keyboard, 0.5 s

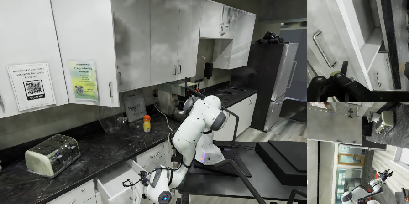R -88 854 855, -42 48 77, -4 -86 51, 88. Camera 883, 0 33 94, 100 0 0

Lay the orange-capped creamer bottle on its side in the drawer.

> d1
